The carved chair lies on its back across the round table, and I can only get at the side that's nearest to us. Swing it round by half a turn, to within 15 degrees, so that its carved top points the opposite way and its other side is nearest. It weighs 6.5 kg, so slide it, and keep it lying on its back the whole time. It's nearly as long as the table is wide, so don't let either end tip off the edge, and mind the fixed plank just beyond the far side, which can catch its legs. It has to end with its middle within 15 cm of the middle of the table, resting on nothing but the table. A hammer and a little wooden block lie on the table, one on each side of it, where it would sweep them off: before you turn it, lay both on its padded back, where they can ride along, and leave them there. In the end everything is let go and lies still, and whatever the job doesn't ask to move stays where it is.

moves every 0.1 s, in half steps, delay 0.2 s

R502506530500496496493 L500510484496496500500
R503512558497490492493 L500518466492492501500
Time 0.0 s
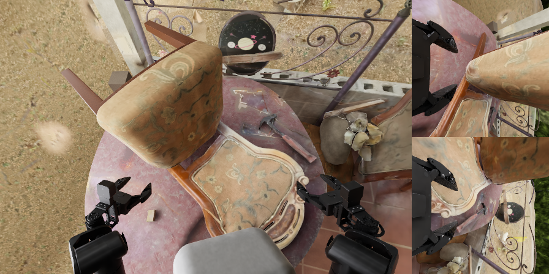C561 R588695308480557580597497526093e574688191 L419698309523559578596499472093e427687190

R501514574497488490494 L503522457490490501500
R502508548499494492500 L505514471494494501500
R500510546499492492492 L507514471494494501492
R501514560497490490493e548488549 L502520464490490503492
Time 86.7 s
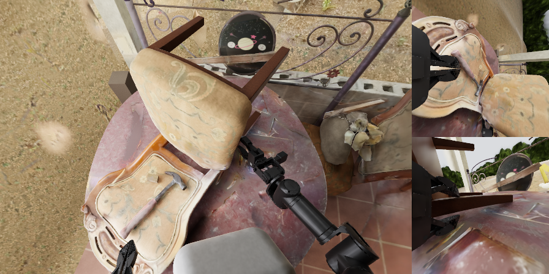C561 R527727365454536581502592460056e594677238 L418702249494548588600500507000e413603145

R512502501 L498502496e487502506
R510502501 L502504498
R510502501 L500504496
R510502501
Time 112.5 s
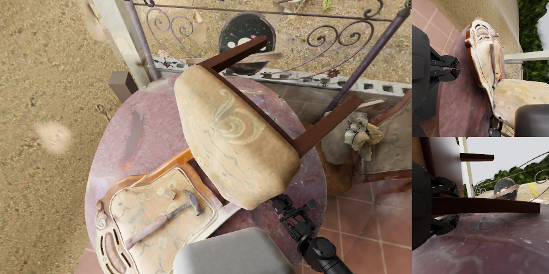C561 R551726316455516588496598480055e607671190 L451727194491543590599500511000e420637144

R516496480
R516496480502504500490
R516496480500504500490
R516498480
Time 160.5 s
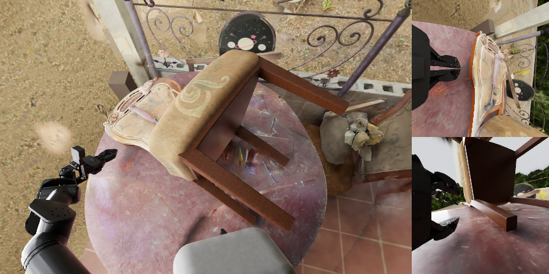C561 R500723261453509588497599488067e591671169 L365726354539554575589500454001e384642250

L458450435500498500534
L461446442500498500540
L466450452500498498538
L478464468502498498540
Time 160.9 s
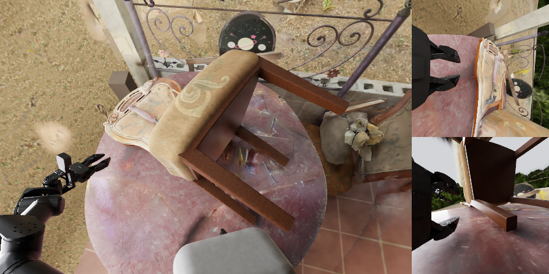C561 R500723261453509588497599488067e591671169 L359718342539555574589500454041e376633240

L483476478502498500533
L492492487500500500520
L493496495500500500509
L496500497
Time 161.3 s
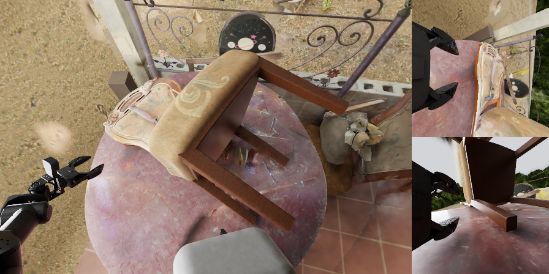C561 R500723261453509588497599488067e591671169 L355712337539554575589500454087e372628232

L496502498
L498502498
L498502496
L498502496
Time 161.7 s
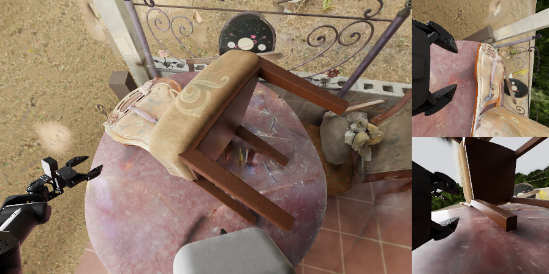C561 R500723261453509588497599488067e591671169 L355711337539554575589500454093e372628232

L498502496
hold
hold
hold
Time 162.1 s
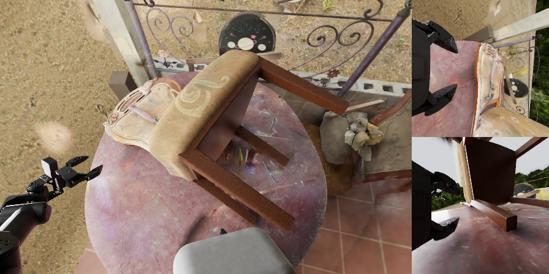C561 R500723261453509588497599488067e591671169 L354711336539554575589500454093e372628232

hold
hold
hold
hold
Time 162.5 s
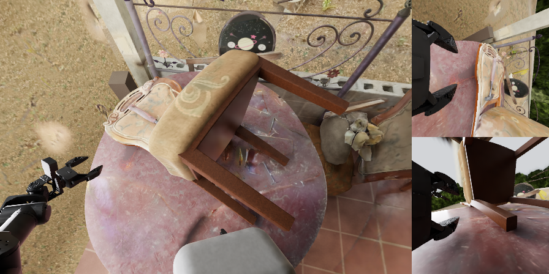C561 R500723261453509588497599488067e591671169 L354712336539554575589500454093e372628232

hold
hold
hold
hold
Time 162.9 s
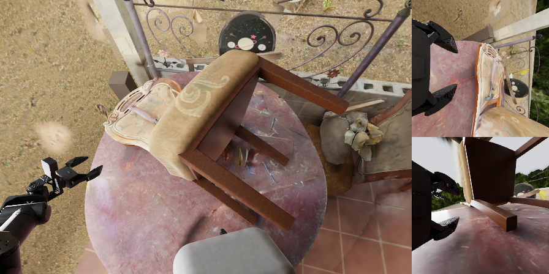C561 R500723261453509588497599488067e591671169 L354712336539554575589500454093e372628232

done
